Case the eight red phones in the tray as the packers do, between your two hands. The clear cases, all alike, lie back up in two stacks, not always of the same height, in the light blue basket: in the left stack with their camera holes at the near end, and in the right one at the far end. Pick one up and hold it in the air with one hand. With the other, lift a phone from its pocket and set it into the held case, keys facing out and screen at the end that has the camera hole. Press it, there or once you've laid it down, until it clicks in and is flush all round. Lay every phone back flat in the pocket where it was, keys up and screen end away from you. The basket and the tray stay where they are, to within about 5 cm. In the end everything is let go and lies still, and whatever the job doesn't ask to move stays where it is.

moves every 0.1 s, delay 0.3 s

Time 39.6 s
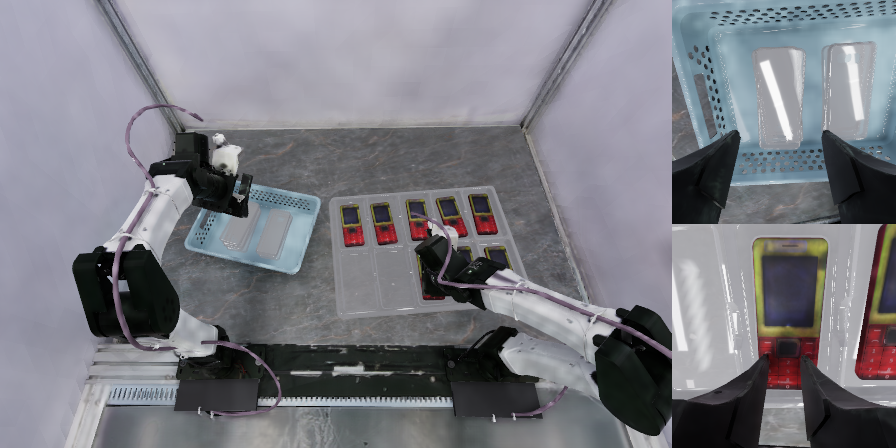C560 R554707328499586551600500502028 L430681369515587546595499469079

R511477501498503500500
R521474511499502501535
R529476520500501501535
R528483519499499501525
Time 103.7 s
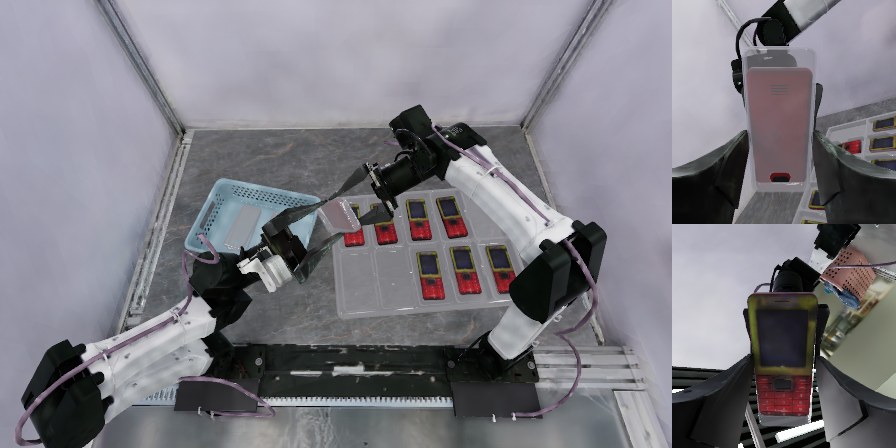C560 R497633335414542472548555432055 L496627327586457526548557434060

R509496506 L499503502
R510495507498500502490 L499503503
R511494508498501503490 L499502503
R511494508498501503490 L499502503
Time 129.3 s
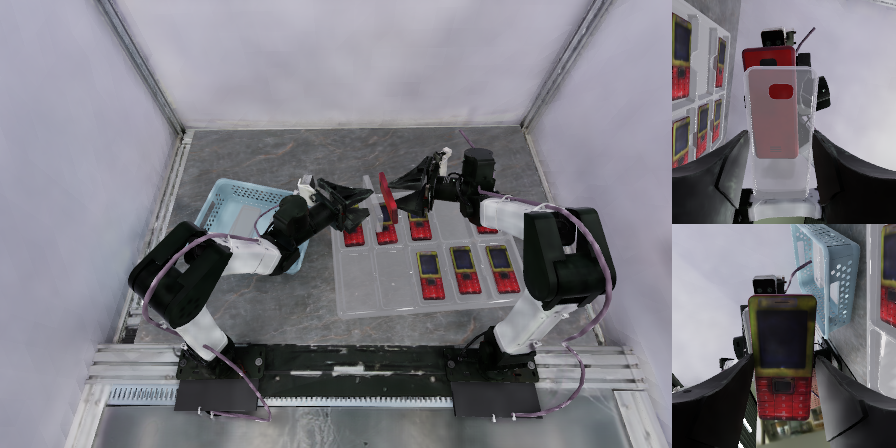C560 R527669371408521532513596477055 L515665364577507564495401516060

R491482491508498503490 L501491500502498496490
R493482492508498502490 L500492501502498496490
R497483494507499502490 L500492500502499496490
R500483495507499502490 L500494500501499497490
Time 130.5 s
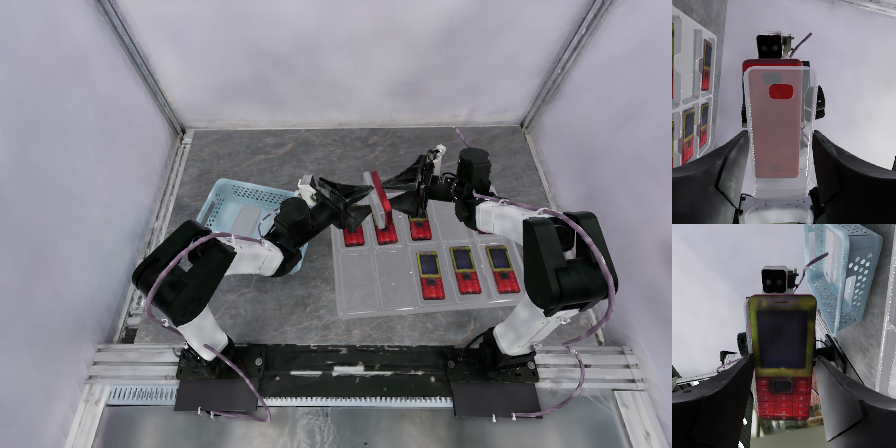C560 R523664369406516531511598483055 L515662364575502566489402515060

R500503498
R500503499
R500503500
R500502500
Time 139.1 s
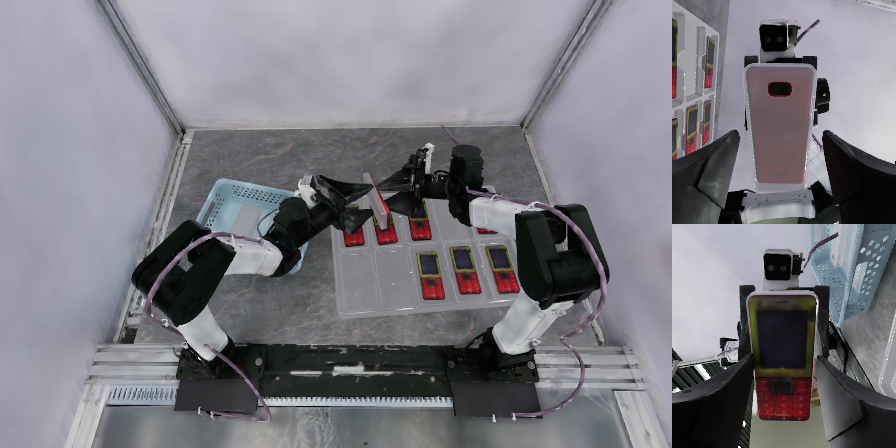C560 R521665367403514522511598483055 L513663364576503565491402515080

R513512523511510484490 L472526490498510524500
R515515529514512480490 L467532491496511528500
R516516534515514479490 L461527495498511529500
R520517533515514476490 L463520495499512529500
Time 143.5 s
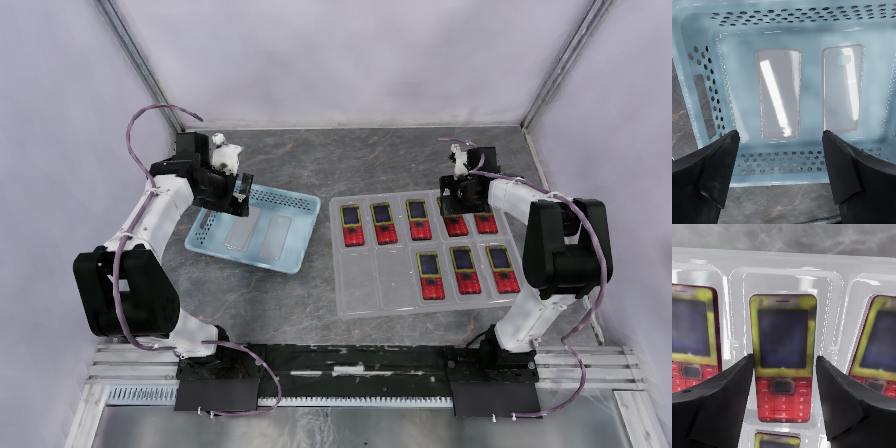C560 R576707382491586550599503511061 L430681369515587546596499471080

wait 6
R500491498
R501482497
R501479487
R500477478501500499500
R498479472502499500464
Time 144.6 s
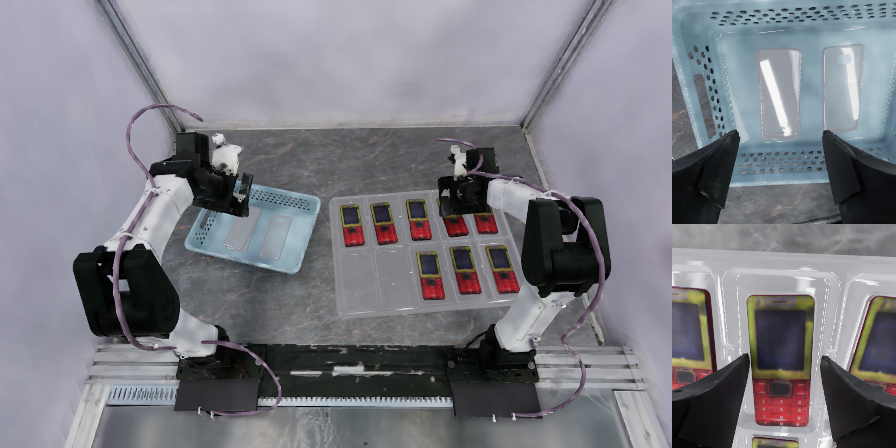C560 R577708382493587549599502511064 L430681369515587546596499471080

R497484468503499501464
R495495476502499502475
R494503485502499502500
R494507496503498502500
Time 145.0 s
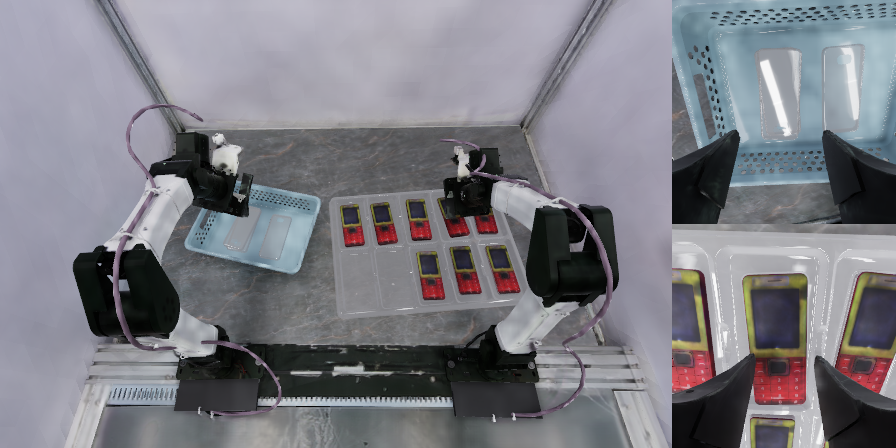C560 R579704377496587549600499509041 L430681369515587546596499471080

R493508501504498503500
R492513499503498503500
R492519495500498503500
R492519493498498503500
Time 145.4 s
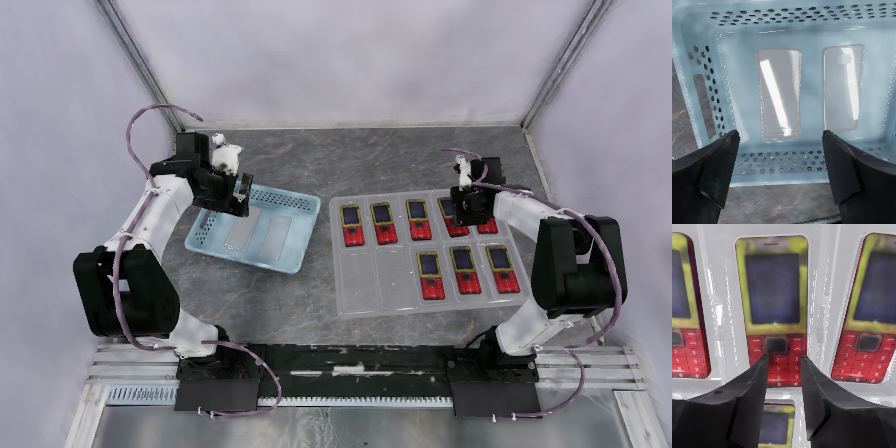C560 R579706372498588548600498509028 L430681369515587546596499471080

R492516492497498503500
R492504492497498503500
R492494492497498503500
R488485494497499503500
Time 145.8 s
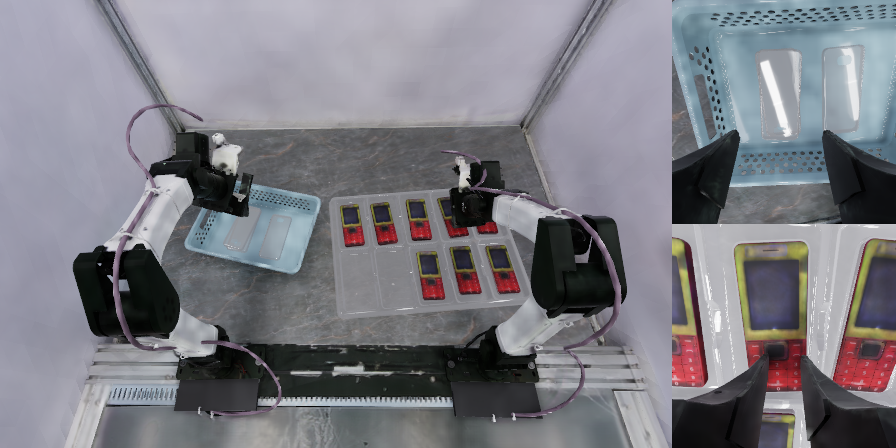C560 R579707373498586551600497509028 L430681369515587547596499471080

R484477495497499503500
R471475503499500503535
R458475510501502504535
R459480510501503504525
R457488510500505505500
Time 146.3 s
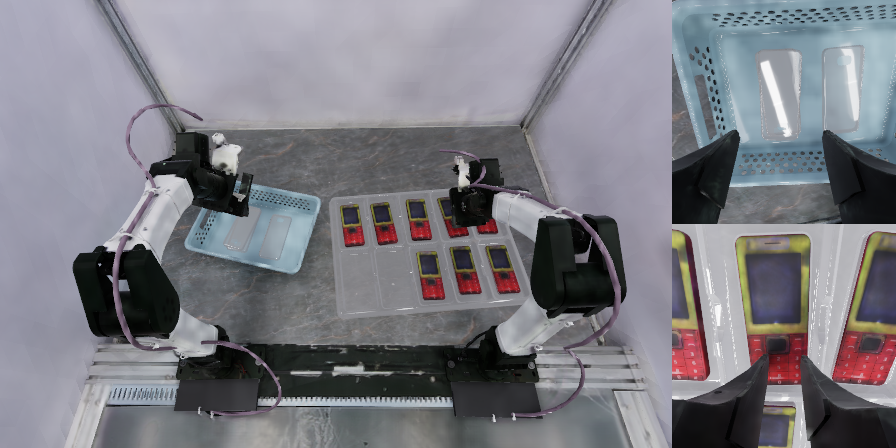C560 R579706372498588548600497509033 L430681369515587547596499471080

R459496510498507504500
R463500507498507504500
R461503508498506504500
R462506509499506504500
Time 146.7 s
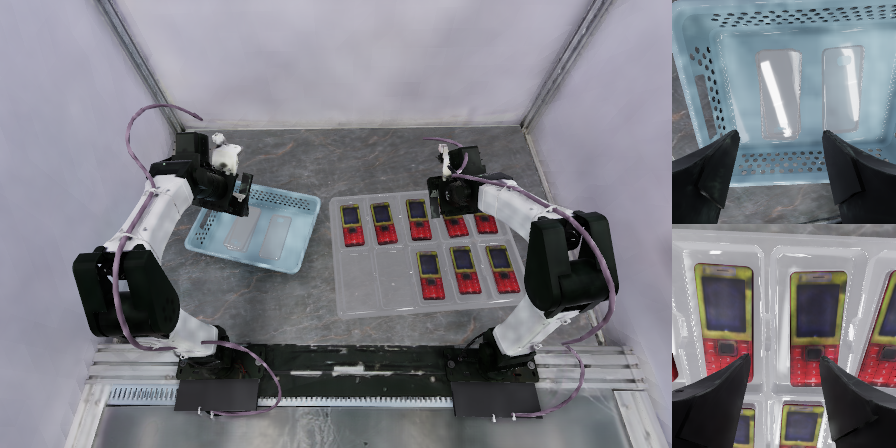C560 R567700377498586550599497509063 L430681369515587547596499471080

R471513507500506504500 L500513500
R480520504500505503500 L499526500
R489517500500504504500 L499540500
R493513501501503504500 L499549496
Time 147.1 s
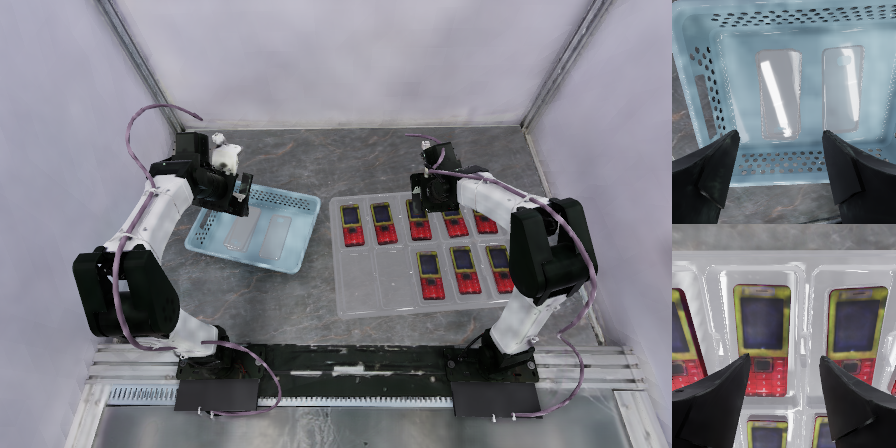C560 R557702380500587549600497506063 L430681369515587547596499471080

R494511498501502504500 L500548498
R494508498501501504500 L500537501
R494506497500501503500 L500534501
R494505497500501503500 L501532499497501500500
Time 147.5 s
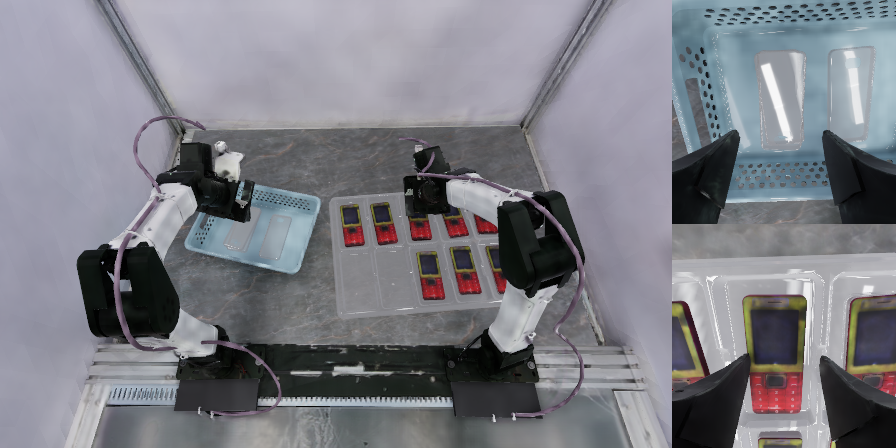C560 R555707381501587548600497504063 L429688369515586548596500471080

R494505497500501503500 L501533496496501500500
R493505497500501503500 L501534494495501500500
R493505496499501503500 L501532493495501499500
R494504495499501503500 L501527492495500499500
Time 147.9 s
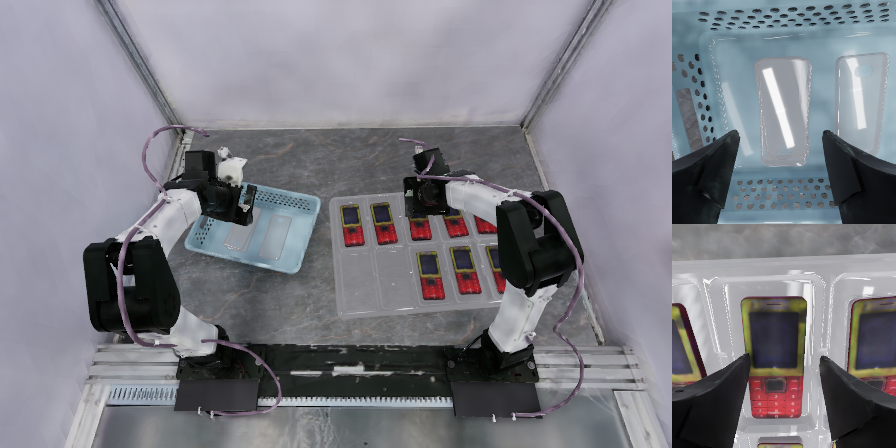C560 R555708381501587549600497503063 L429694371515585550596501471080

R494504495499500503500 L501525492495500499500
R494504495 L502525492495500499500
R495504495 L502528491494500499500
R495504494 L502529489494500499500
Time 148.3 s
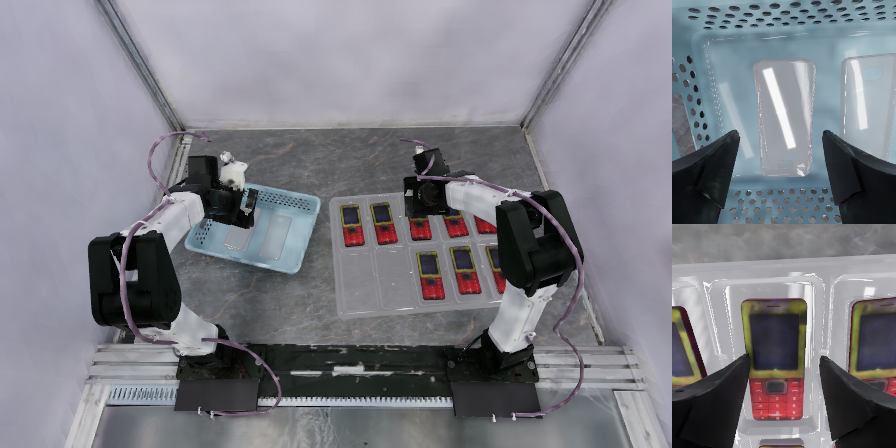C560 R555708382501587550600497502063 L429698372514585551596501471080

R496504494 L502527489494501499500
R497504494 L502523489494500499500
R497503493497499501500 L502520490494500499500
R499503494 L502519490494500499500
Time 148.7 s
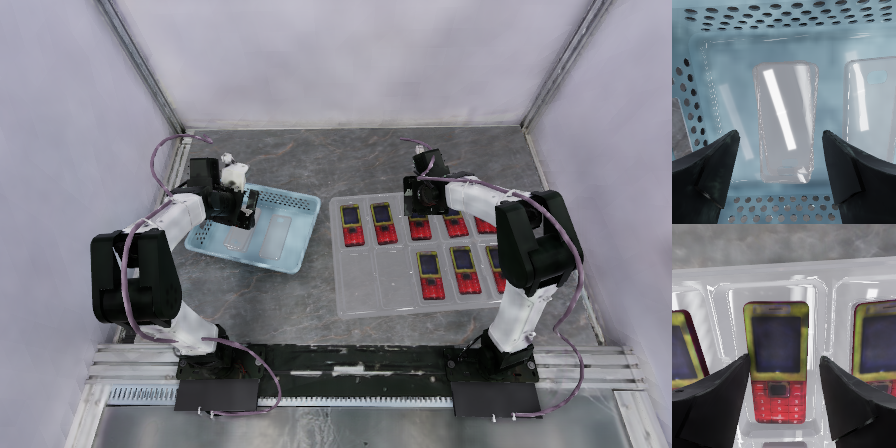C560 R554708382500586551600499501063 L429700372514585551596501471080

L502520489494500499500
R501496503 L502520489494500499500
R501496504 L502518490494500499500
R501496505 L502511493496500499500
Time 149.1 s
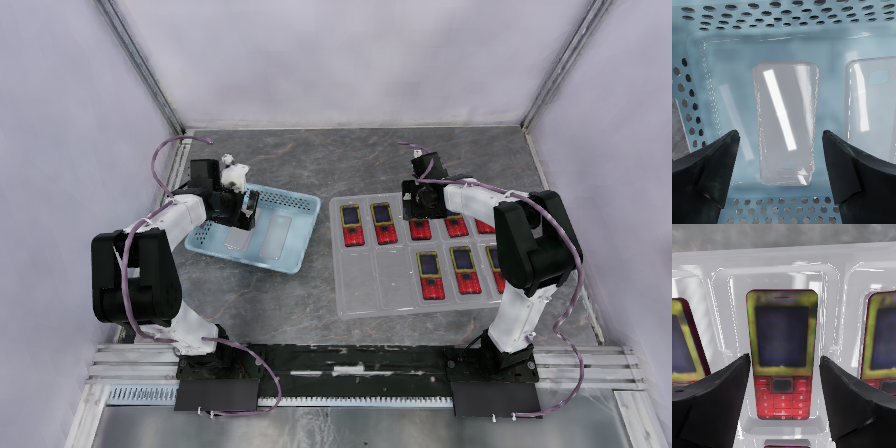C560 R553710380499588548600500503063 L429701372514585551596501471080

R501496505 L502503497
R501496505 L502499499
R501496505 L501499499
R501496505
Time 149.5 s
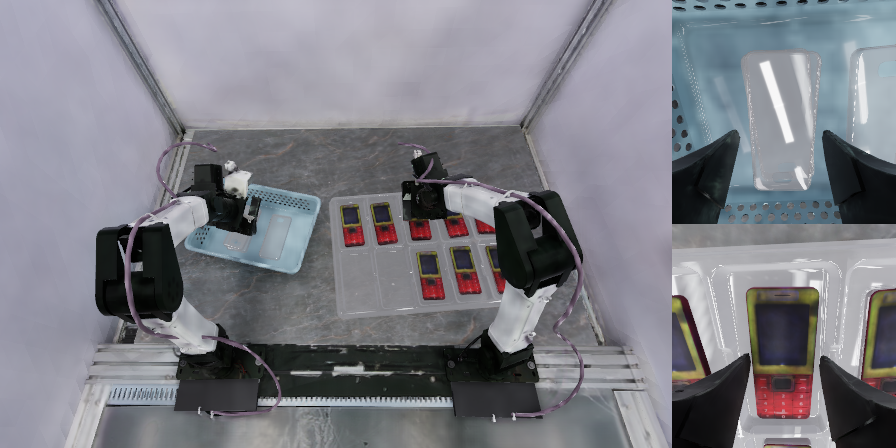C560 R553710379499588547600500503063 L429705370515587547596500470080

R501496504
R500498502
L500498500
L500498500
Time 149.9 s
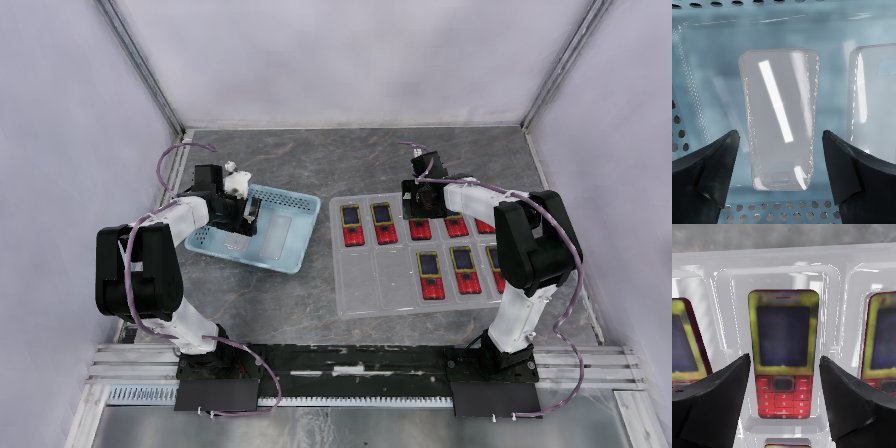C560 R553709380499588548600500503063 L429706369515587546595499470080

hold
L500498500
hold
R501500500500500499477 L500498501500500500464
R501500500500500499477 L500498501500500500464
R501500500500500499484 L500498501500500500474
R501500501500500499485 L500498501500500500485
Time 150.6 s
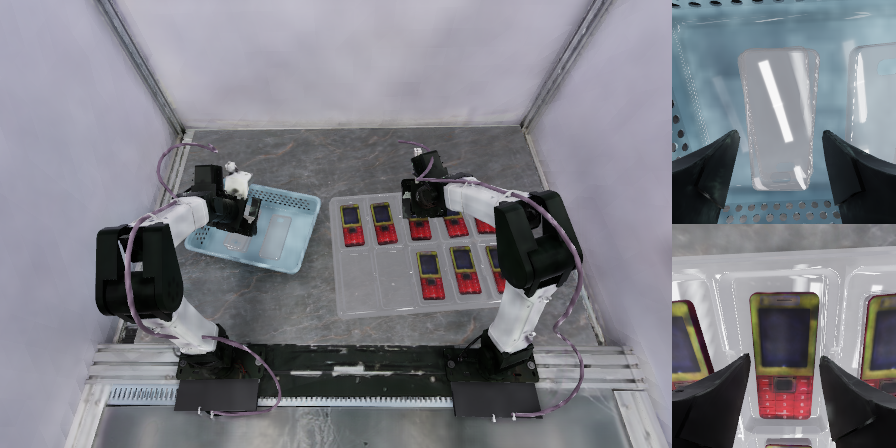C560 R553709380499587548600500503060 L429706369515587546595499470076

R502500501500500500485 L500498501500500500485
R501500501500500499485 L500498501500500500485
R501489500 L500481500
R500477500 L500464501
R497461499499500502490 L500441502
R493448497498500505490 L501425504503501500490
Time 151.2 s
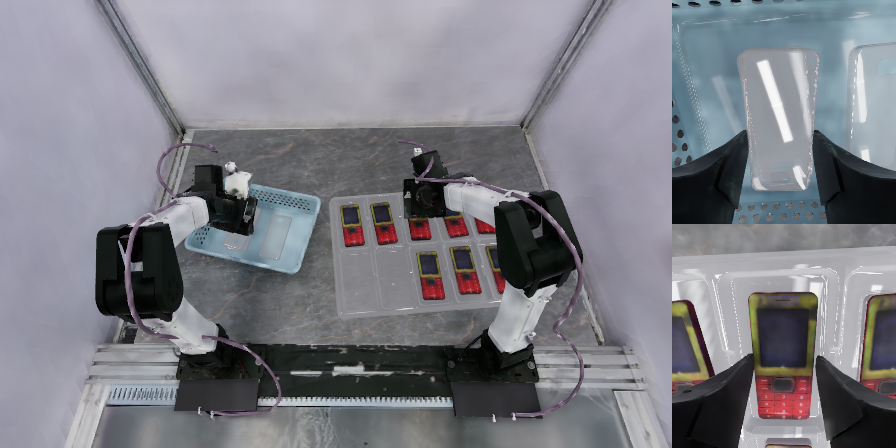C560 R553709380499588548600500503055 L429706369515588546595499470060

R487448492497500509490 L507431497505503499490
R481452486495500513490 L513445487506505498490
R478461481493500515490 L517460481505507497490
R474469477490500517490 L523466480509510495490
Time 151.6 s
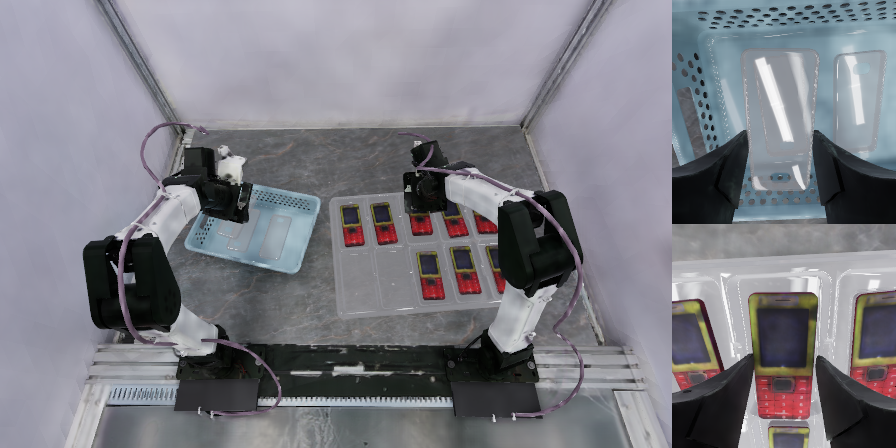C560 R552702381499589546600500502055 L429689371515585550595500470060

R471472475488500520490 L530467482514513494490
R476477480491500517490 L525478488512511495490
R473477479490500518490 L528483488514512495490
R471477478489501519490 L529486491516513495490
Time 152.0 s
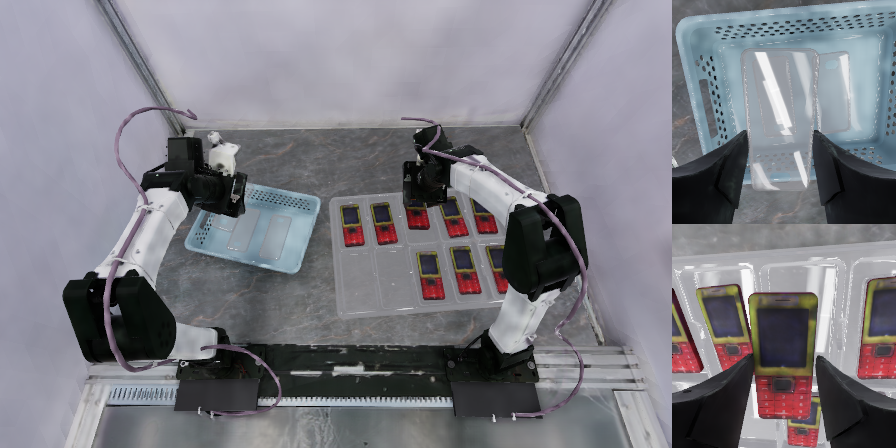C560 R547692379491591540600510500055 L432674367520580557594500466060

R467472476487501521490 L534486489520515494490
R466471475486501522490 L536479488523516493490
R465470472484501523490 L537473492526516493490
R466472469483501523490 L537472493527516492490
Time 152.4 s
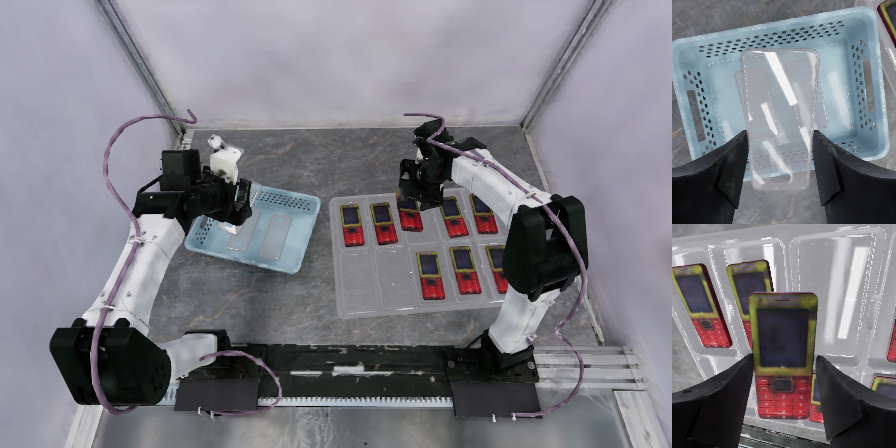C560 R542688374479593532597523497055 L440668360530570564590500457060

R466471468481502522490 L537474493526516492490
R467470468480502522490 L537475492526516492490
R467466468480502522490 L537472493526515492490
R468466468479501522490 L538471492526515491490
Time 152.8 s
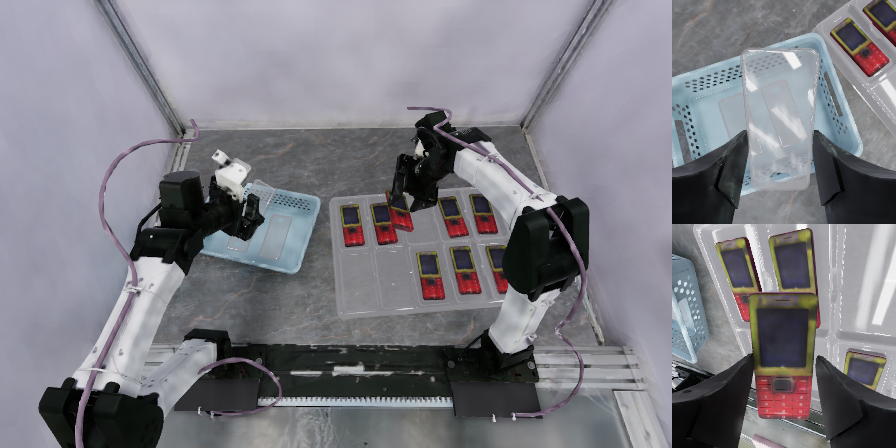C560 R534680369464591522592538490055 L450661354545552573583505445060

R469466467478501521490 L537470491526514491490
R470465467477501521490 L536470491526514491490
R471463467476501521490 L535469490526513490490
R471461467476501521490 L535468490526513490490
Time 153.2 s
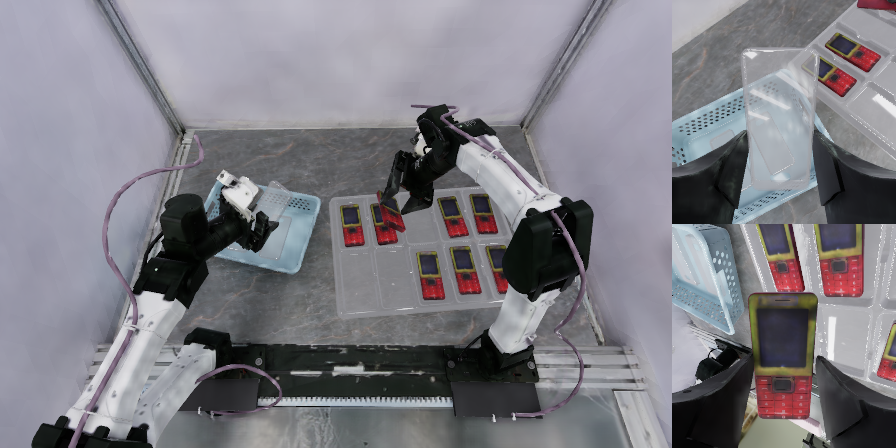C560 R528672364451586512584550481055 L460655348559531574574514435060

R473458468475501521490 L535467488526513490490
R474456468475501521490 L534466488526512490490
R476454469474501521490 L533466488527512490490
R477452469474501520490 L531465488527511489490
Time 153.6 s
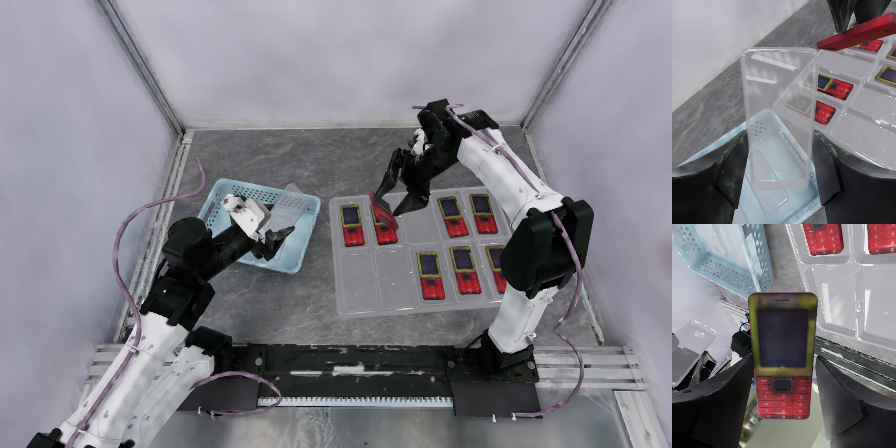C560 R522663358439579500575558469055 L471648342572509568565524428060

R477451469473501520490 L529464488528510489490
R476450469473501520490 L529464487528509489490
R475451468473501520490 L528467487527509489490
R474452468474501519490 L525469487526508490490
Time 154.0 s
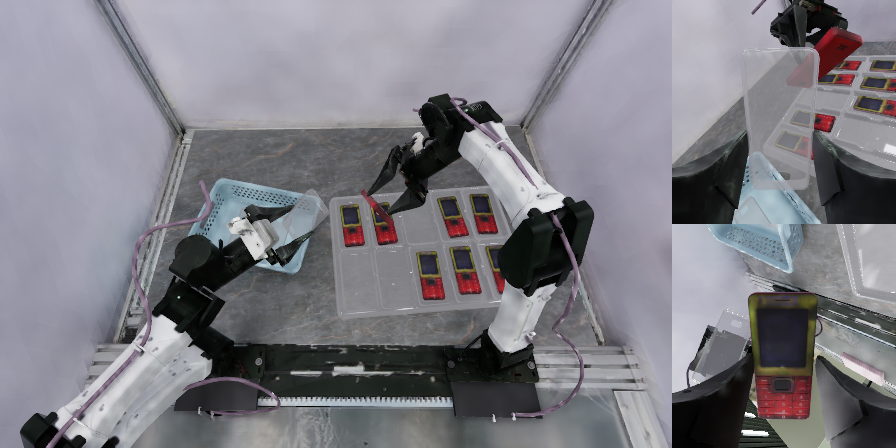C560 R517652354429570490566561456055 L482641336583489555555534424060

R479462474479501516490 L515475493520504492490
R480463475483501515490 L511477494517502492490
R481465475485500514490 L508481494515502493490
R481465474487500514490 L509485493513502494490
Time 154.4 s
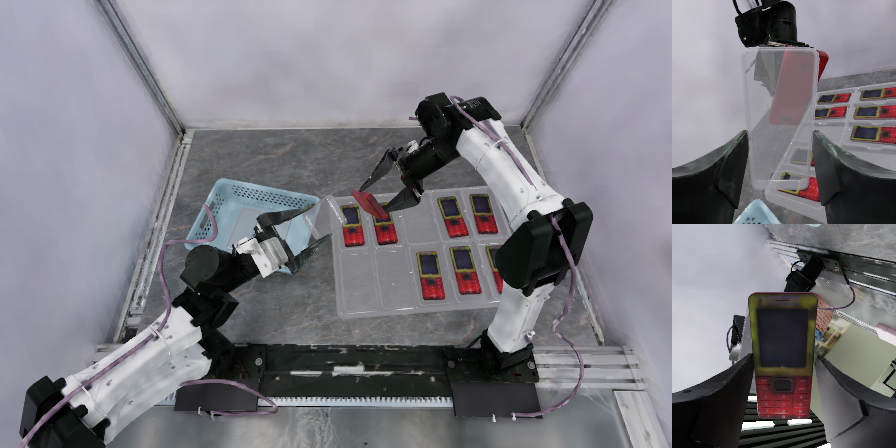C560 R512643348421558480558559443055 L491635332587472540549545426060

R485468476491499513490 L506489496510501496490
R487471478493499512490 L506495498507500497490
R489474480495499511490 L505497499505500498490
R489477480495498510490 L505499500505500498490
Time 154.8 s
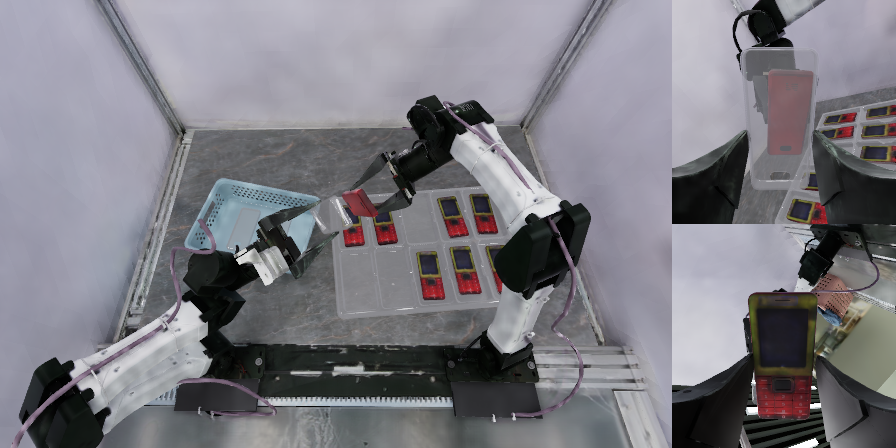C560 R507639345418552476553554435055 L494629329587463533549552430060

R488478479496497509490 L505499500504500498490
R490478480496497509490 L504499500504500498490
R491479480496497509490 L503501500
R492480480497497509490 L502502501
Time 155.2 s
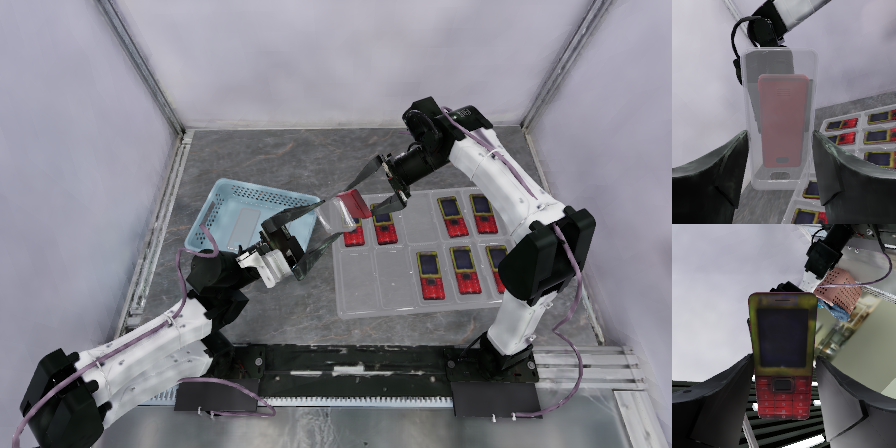C560 R504637343417550476551554433055 L495628328587460529548554431060

R493481480497497509490 L502503502
R494481481498497509490 L502504503
R496481483498497509490 L502505503
R498481485498497508490 L501504502
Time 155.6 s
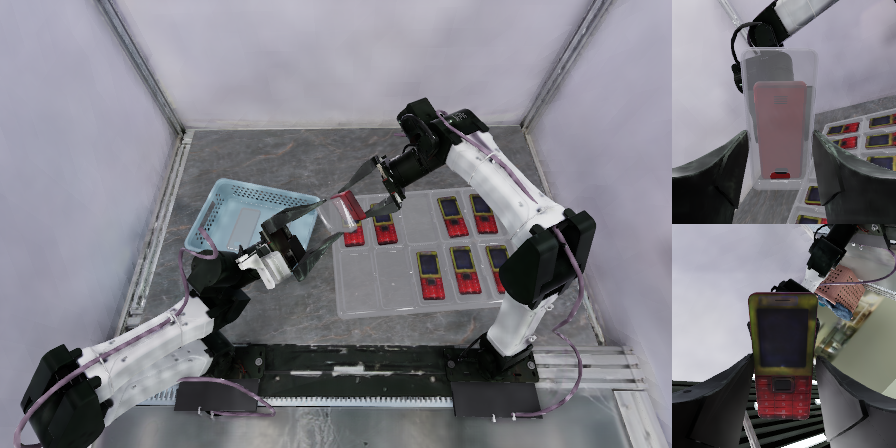C560 R501637341416549476551553432055 L496627328587459527548555432060

R499482485498497508490 L501502501
R499482484497496508490 L500501502
R499482484498496508490 L499498502
R500483485498496508490 L498499503
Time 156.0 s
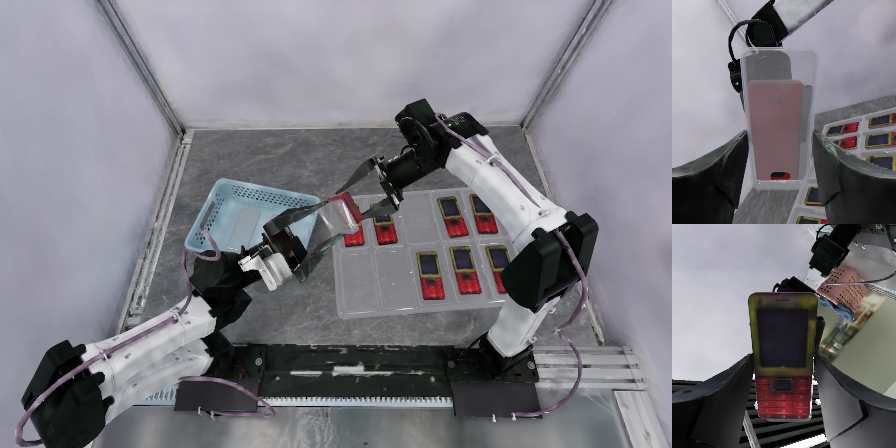C560 R500636341416548476550554432055 L496628328587459527547556432060

R500486488498497506490 L499500503
R500492494498498504490 L499500502
R499497498498499502490 L499501502
hold
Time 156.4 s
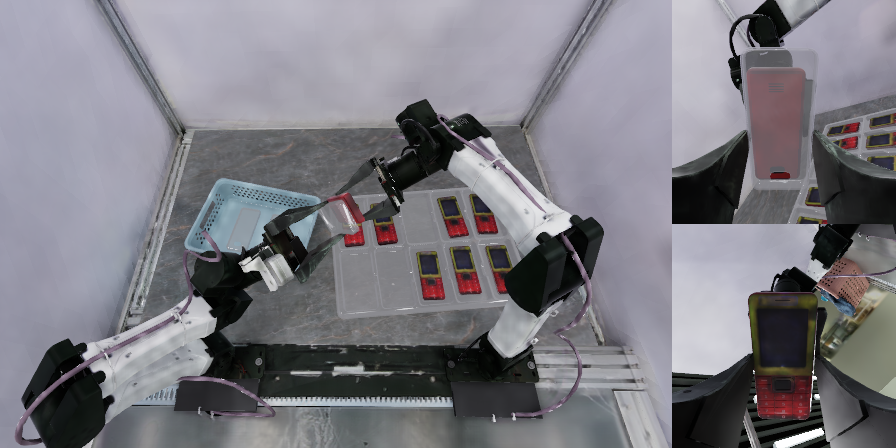C560 R500633338414545475549555433055 L496628328587458527548556432060

R499503501
R499504502
R500504502
R500504502
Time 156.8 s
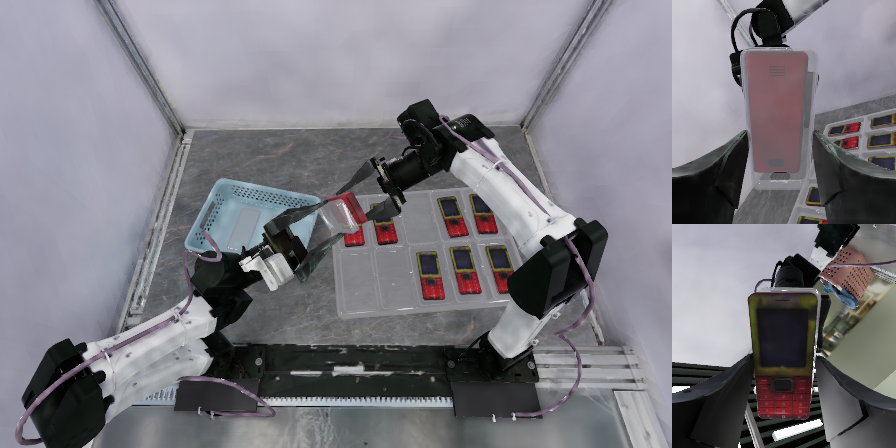C560 R500631337413542473548556433055 L496628328587458527548556433060

R500504502
R500504502
R500503502
R500503502
R498503500
R497503497499499499490
R496503495499498499490
R495502494
R493502494498498501490
R491502494497498502490
R488502493497498503490 L504500502
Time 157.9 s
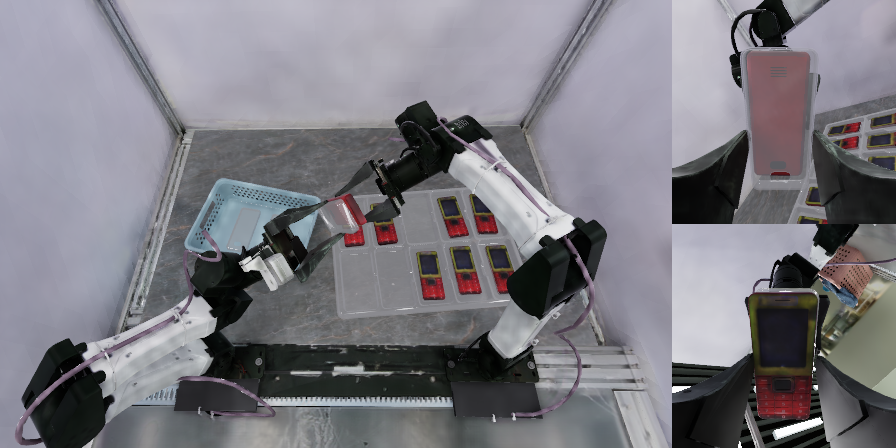C560 R500631336414542472549556433055 L496628328587458527548556433060

R485499490498498504490 L508498505
R482497487499497504490 L511495506
R482495484501498502490 L511491506
R482495483502497501490 L511490504
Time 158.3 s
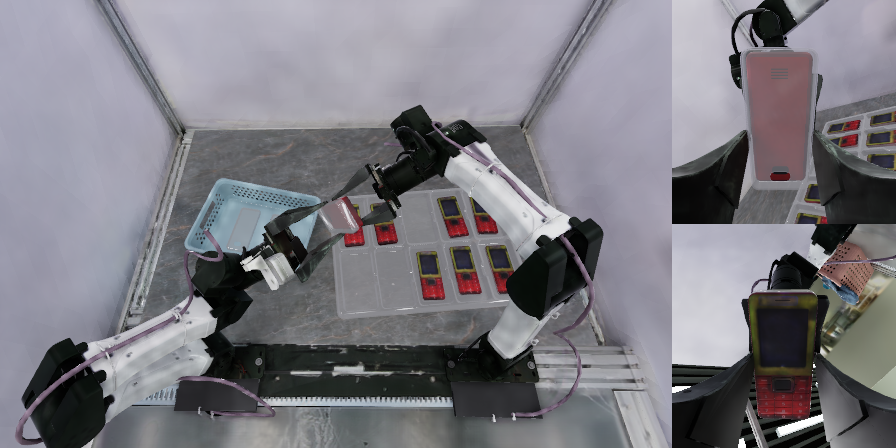C560 R498633335414540470549554431055 L496630329587459529549555432060

R483497484502497500490 L510492503
R483499484503496499490 L510494502
R485500485503496498490 L508496500
R488500487503496498490 L506496499
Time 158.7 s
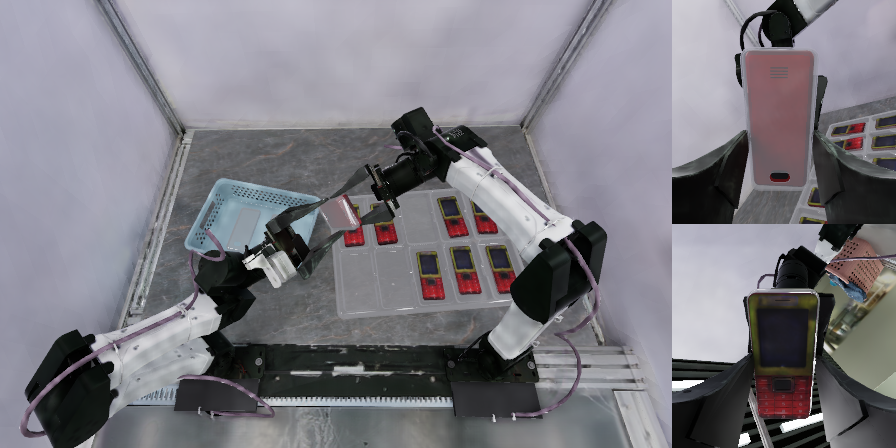C560 R498632335412537471546554430055 L497629330585457529551555434060

R490500489503496498490 L504496497
R493500490503496498490 L502496496
R495500492503496498490 L501497495499502502490
R496500493503497498490 L501499496499502503490
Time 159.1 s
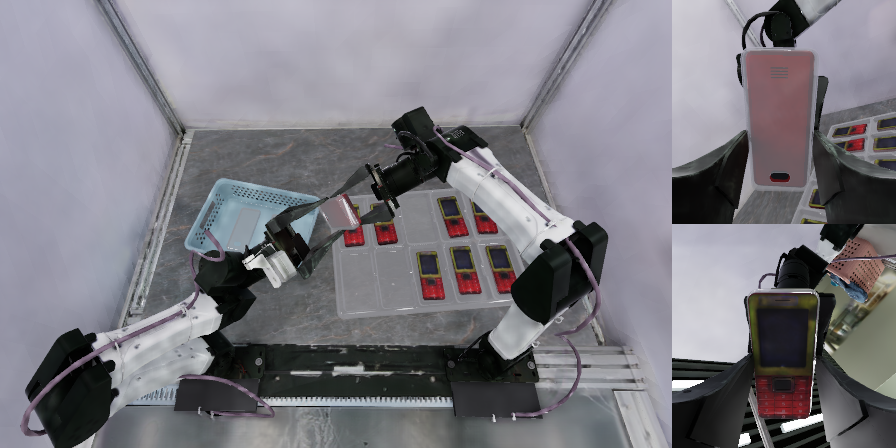C560 R498632335412537471546554429055 L497629330585456529551555434060

R496501495502498497490 L502500499499501502490
R497502497502498498490 L503501500
R497502498502499498490 L503500501
R497502498502499498490 L503500501
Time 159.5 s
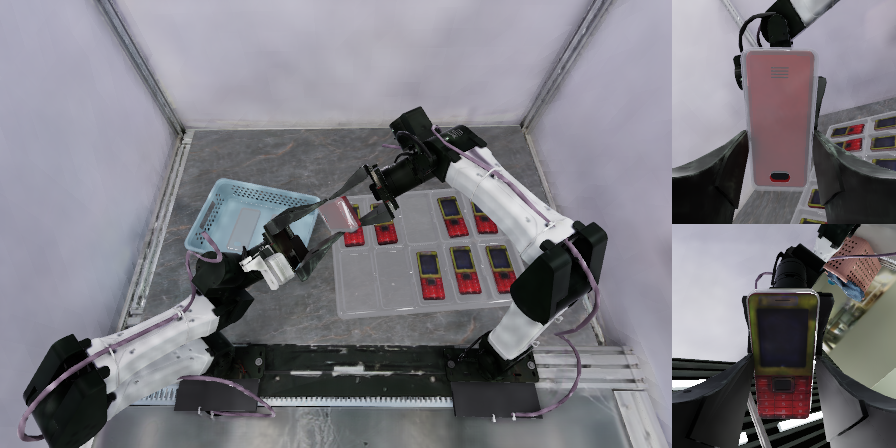C560 R497632334412537470547555431055 L496628329586457528550556434060

R497502498502499498490 L503500501
R497501498502499498490 L503500501
R497501499 L502500502
R497501499 L502500502
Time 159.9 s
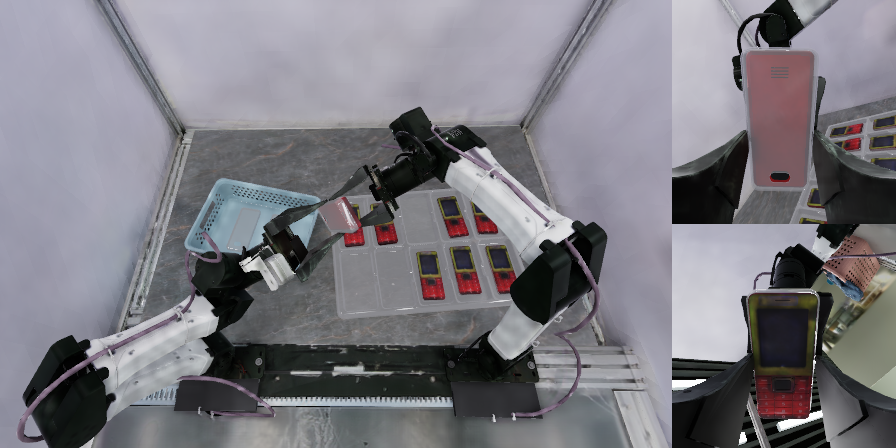C560 R497632334412538470547555431055 L496628328586457527549556433060

R498502499 L502500501
R498502499 L502498501
R498502499 L501498501
R498502499 L501498501
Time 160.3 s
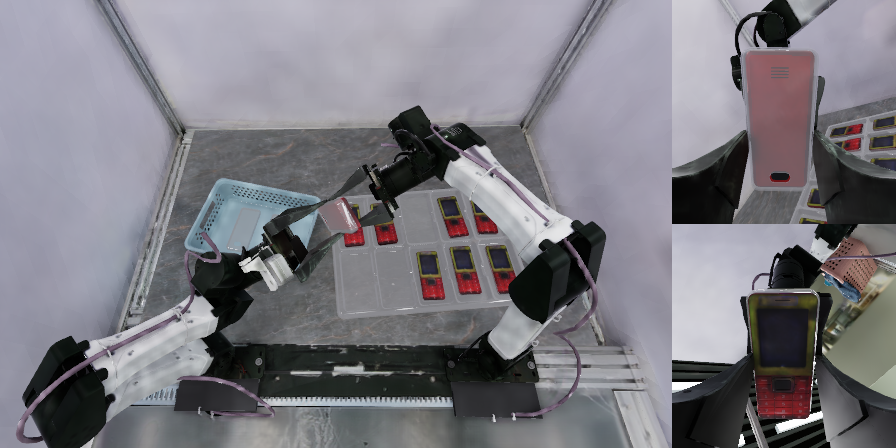C560 R497631333413539470548555432055 L496628328586457527549556433060

R498502499 L501498501
R498502499 L501498501
R498502499 L501498501
R498502499 L501498501
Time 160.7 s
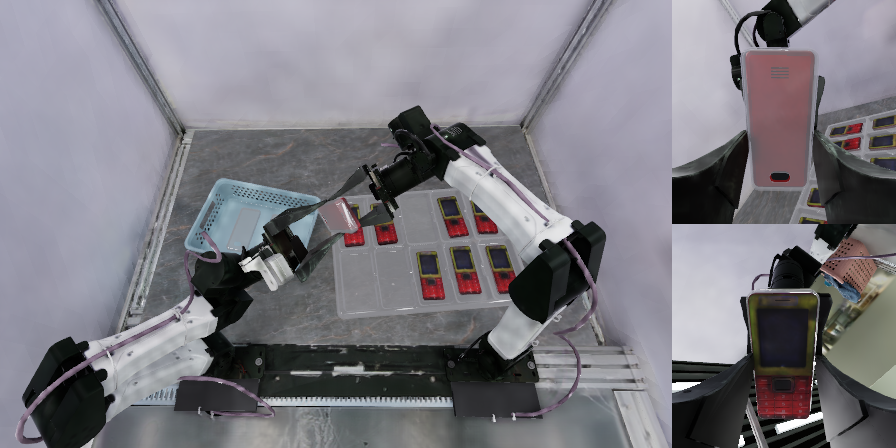C560 R497632333413539470549555432055 L496628328586457528549556433060

R498502499 L501498501
R498502499 L501498500500500500522
R498501499 L501498500500500500522
R498501499 L501497500500500500519
R503499505 L499495500
R506498509500503501490 L497492499502499498500
R505498508 L497492499503499498500
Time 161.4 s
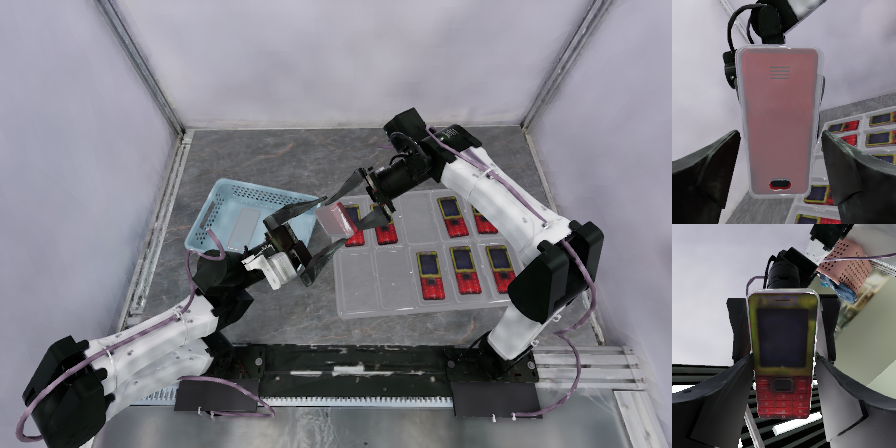C560 R495632331414541468551555434055 L497630329587460528547555432080

R504498506 L497492499502500498500
R512500511 L487495494501499498500
R519502515502500500490 L478498489499498499500
R525512521506499496490 L474507492493495501500
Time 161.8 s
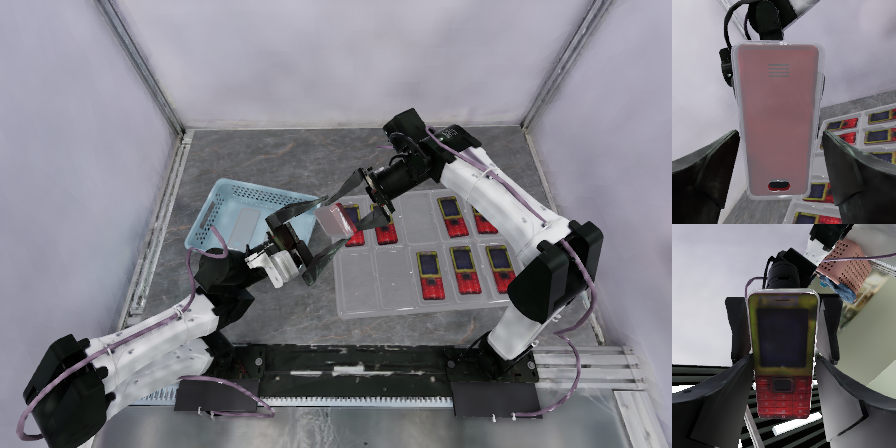C560 R496633332414541469550555433055 L498630329587461529547555431080

R527521521511498494490 L475524502485492505500
R521522511511496493490 L486542513479493509500
R519529509514496490490 L492556524473491512500
R517532510517496488490 L492559528470489512500
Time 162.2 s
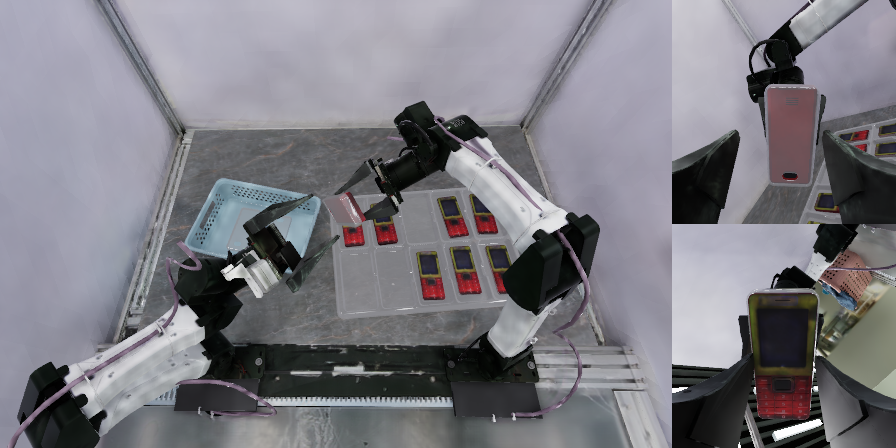C560 R501635340414543473549557434055 L490621324584453528553557437080

R514527509515497490490 L492549522474491509500
R514532512517497489490 L489544522475489508500
R515538515519498488490 L487541523474488508500
R512534512515498489490 L489532519479490506500
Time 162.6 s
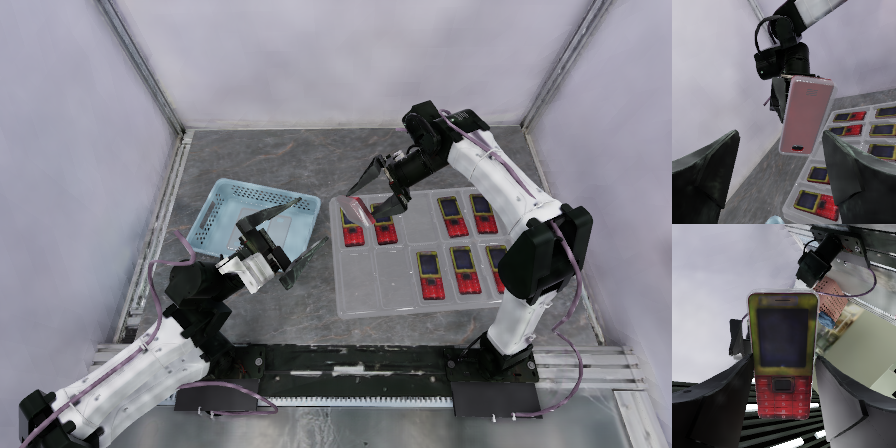C560 R506643344418552478555561442055 L486628328583464541555549432080

R514537515517498488490 L487528519479489505500
R516536518519498487490 L485529519478488505500
R514531515516498489490 L487525516481490504500
R518532517517498487490 L486526517480489504500
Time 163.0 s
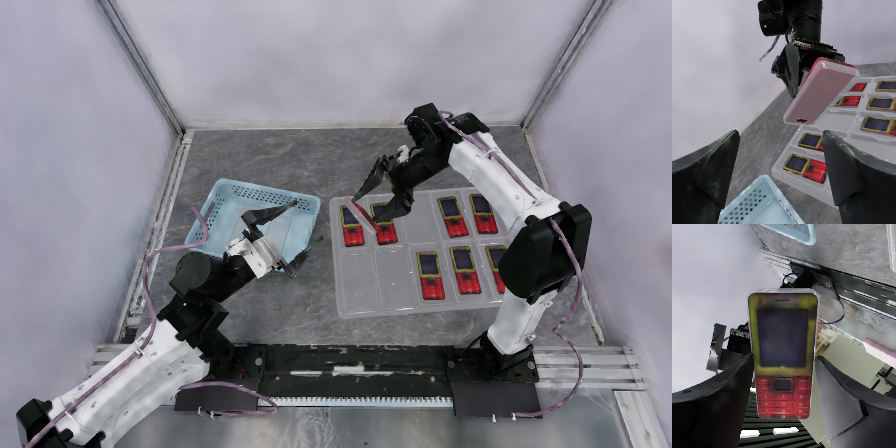C560 R509652348424563485561563452055 L483637333580479555559540430080

R520532519519497486490 L486530519478489505500
R518527516516497488490 L489527516480491504500
R521530518517497486490 L487528517479490504500
R524530521519497484490 L486530516478489504500
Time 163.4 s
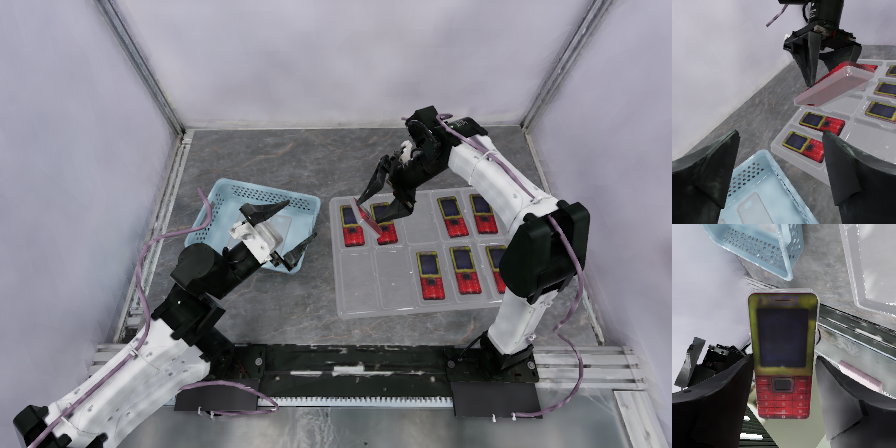C560 R513660353431572494568563462055 L480641337575491566565532431080

R520526517516497486490 L488524512482491503500
R524527519516497484490 L487525514481490504500
R527527522518497483490 L486528514479489504500
R524523518515497486490 L488522512483490503500
